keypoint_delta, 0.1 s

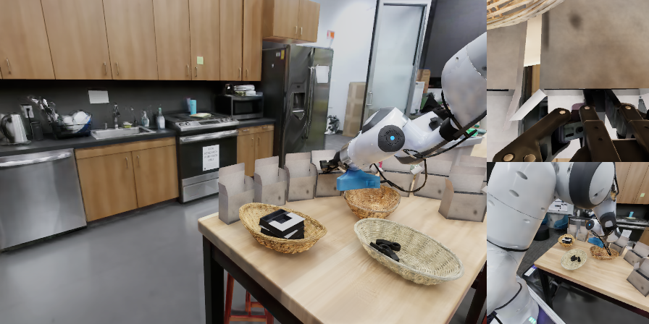R 314 324 928, -15 53 83, -98 0 -18, 18. Camera 423, 0 31 95, 100 -1 0

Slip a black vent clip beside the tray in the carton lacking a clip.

R502500495482500496516500503
